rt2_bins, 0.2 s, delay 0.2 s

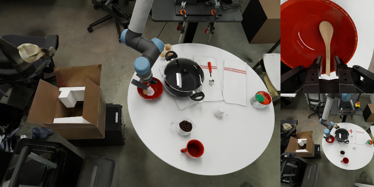R 600 -255 79, -28 15 -95, -48 -88 0, 24. Camera 1234 -305 1106, -47 0 -88, 0 100 0

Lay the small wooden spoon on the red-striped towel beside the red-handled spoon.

0 128 128 127 128 128 128 184
